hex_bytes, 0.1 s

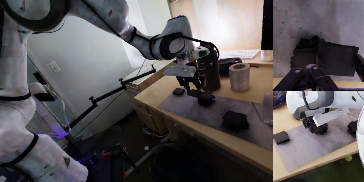R 144 387 578, 0 100 1, -65 -1 76, 51. Camera 457, -18 42 89, 92 38 0

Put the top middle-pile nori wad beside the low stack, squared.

80595E80F7FF7FF7EADF6
